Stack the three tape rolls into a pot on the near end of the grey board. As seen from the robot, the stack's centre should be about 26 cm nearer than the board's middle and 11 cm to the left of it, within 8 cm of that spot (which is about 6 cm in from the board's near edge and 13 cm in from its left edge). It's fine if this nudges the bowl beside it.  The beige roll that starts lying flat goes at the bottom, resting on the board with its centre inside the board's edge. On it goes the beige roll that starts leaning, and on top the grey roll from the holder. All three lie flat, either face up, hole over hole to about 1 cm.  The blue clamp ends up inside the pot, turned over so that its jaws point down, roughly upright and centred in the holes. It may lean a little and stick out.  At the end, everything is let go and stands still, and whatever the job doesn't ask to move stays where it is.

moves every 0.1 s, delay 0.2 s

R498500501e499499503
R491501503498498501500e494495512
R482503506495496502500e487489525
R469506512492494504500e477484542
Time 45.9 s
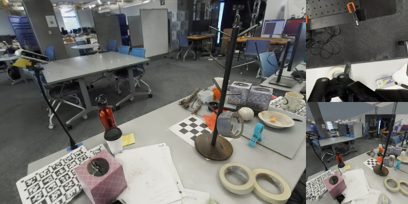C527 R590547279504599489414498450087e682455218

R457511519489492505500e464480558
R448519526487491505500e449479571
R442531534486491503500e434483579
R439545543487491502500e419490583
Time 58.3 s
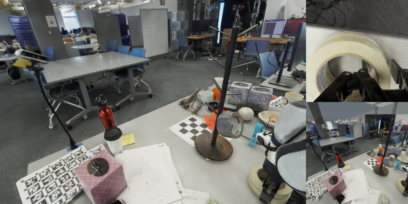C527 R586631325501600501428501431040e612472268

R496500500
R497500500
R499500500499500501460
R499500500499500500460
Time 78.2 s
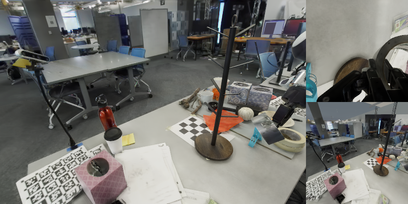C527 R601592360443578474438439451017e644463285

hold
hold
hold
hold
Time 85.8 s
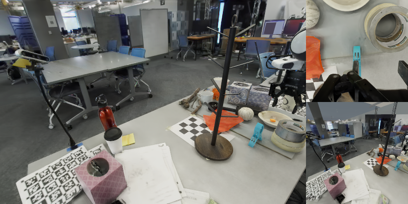C527 R632588388493600496552501414066e646464287

R479535512485495520500
R481538513486496518500
R482538514487496516500
R485535513489496513500
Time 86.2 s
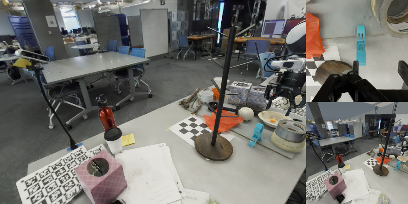C527 R626592388471594482554501416066e649470295

R487531512491496511500
R490526510494497508500
R493521508495498506500
R494520504496498503500
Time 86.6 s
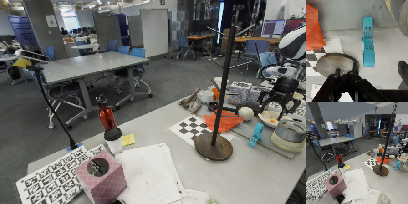C527 R621598390458587473556501417066e651479304

R494521500497498502500
R491529496498498501500
R488535492
R491534493
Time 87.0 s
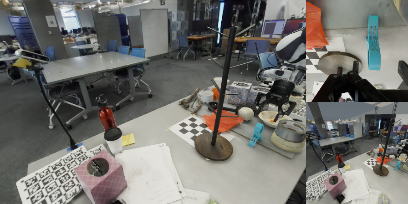C527 R619601391455584471556501417066e651482308

R492535494
R493534494
R494533494
R495530494
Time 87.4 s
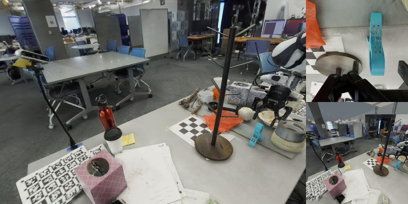C527 R616606389454583469557501418066e651485309

R496528494
R497526494
R497525494
R497525494
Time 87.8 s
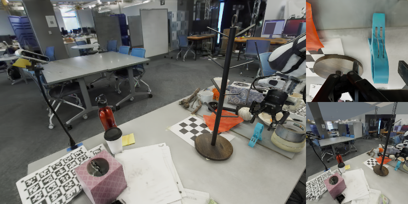C527 R614610388454583469557501418066e650486310

R499523494
R499523495
R499523495
R500522495
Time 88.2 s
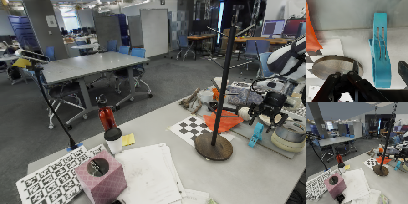C527 R612612388454583469557501418066e649487310

R501520496
R501519496
R502518497
R502518497
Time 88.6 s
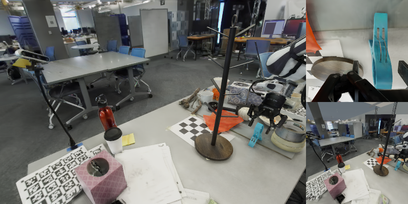C527 R612613387454583469557501418066e649487311

R502518497
R501516497
R502511498
R502505499
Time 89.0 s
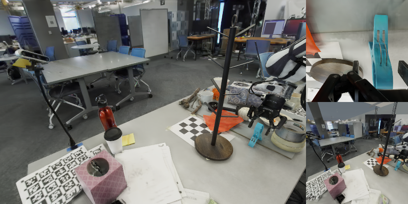C527 R612616387454583469557501418066e649488311

R502500501
R502497501
R501497501
R500497501
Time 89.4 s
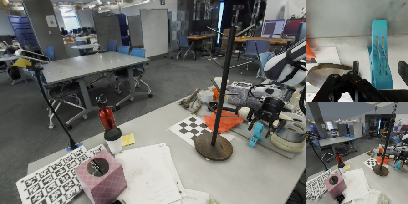C527 R612619386456584469557500418066e647489311

R499497500
R499497500
R499497500
R499497500
R499497500
R499498499
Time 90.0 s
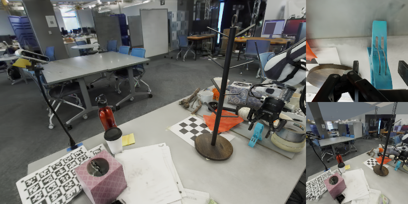C527 R613618386456584469557500418066e647489311

hold
hold
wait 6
R500500499499500500460
R500500499499500500460
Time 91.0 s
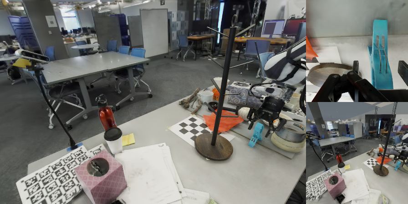C527 R612618387455584469557500418066e647489311

R500500500499500500460
R500500500500500500460
R501500501500500499460
R501500501500500499463
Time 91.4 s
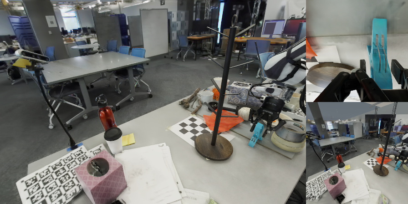C527 R612618386455584468558500418041e647489311

R501500501500500499472
R501500501500500499477
R501500501500500499477
R501500501500500499477
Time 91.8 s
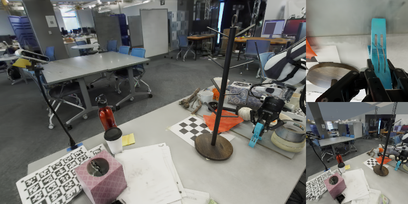C527 R612618386455584468558500418023e647489311

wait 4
R500494500
R500488499
R499481491504501494490
R499476483507501489490
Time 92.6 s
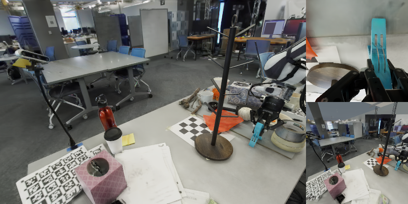C527 R612617386456584469558500418023e647488311

R499479473511501482490
R500483465513501478490
R501488459514502477490
R504491457515502477490
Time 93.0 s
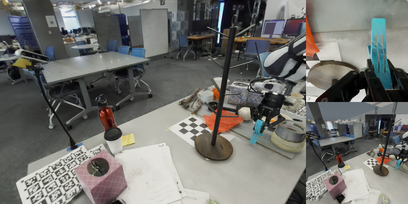C527 R612612385465590474557499418023e644482305

R507492457515502477490
R509492458515502477490
R508492459515502478490
R507493461515502478490
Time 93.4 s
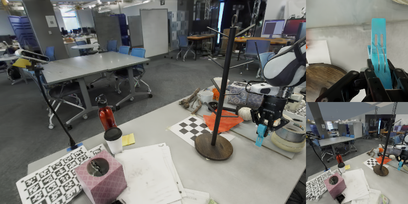C527 R610610376489599488556496417023e636472292

R505494463515502479490
R503496465515502479490
R501498468515502480490
R500500470515502480490
